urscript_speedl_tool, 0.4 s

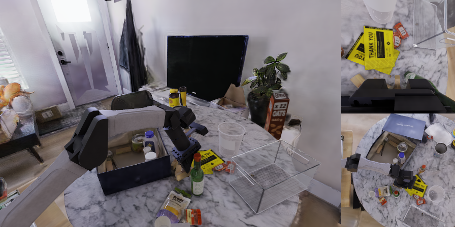R 30 494 479, 44 90 -5, 40 -25 -88, 12. Camera 554, -3 45 89, 100 6 0

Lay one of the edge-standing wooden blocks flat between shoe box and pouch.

speedl(in_tool([-0.056, 0.012, -0.107, 0.29, 0.10, 0.02]), a=5)
rq_move(255)
